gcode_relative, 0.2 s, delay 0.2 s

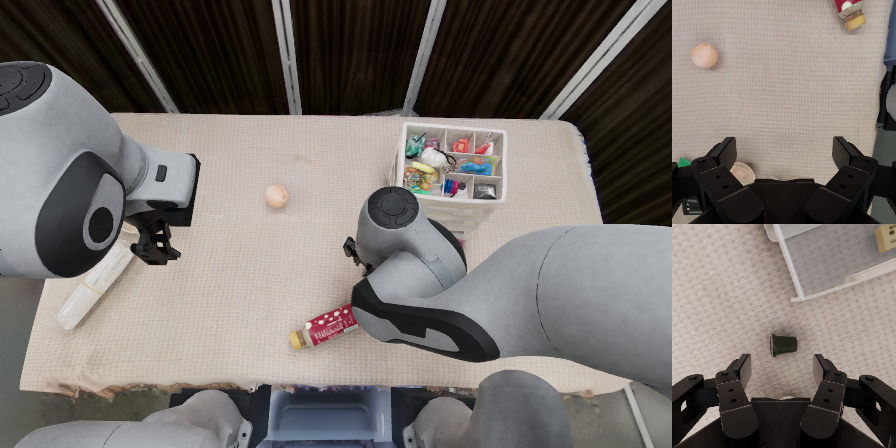R 331 -90 83, 0 0 -100, -44 -90 0, 56. L 332 246 309, 1 0 -100, -100 -1 -1, 85. Camera 131 -19 860, 36 1 -93, 2 -100 -1

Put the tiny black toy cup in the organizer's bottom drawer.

T1 G91 G1 X-0.6 Y-0.4 Z-24.5 A0.6 B0.2 C0.3 S55.7
